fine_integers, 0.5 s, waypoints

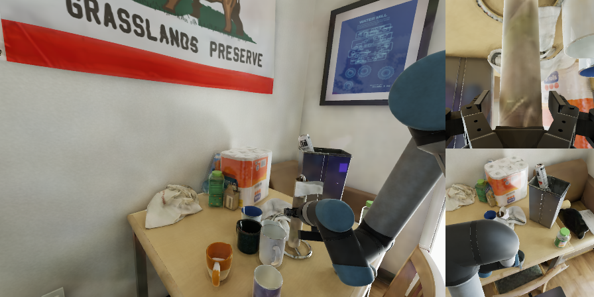R 521 -68 159, 62 -60 -50, 70 72 0, 64. Camera 196 585 540, 76 -61 -20, -62 -78 4
52071,-6765,15891,7983,19734,-4640,6367

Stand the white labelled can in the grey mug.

49933,-4675,18250,7982,19729,-4635,6369
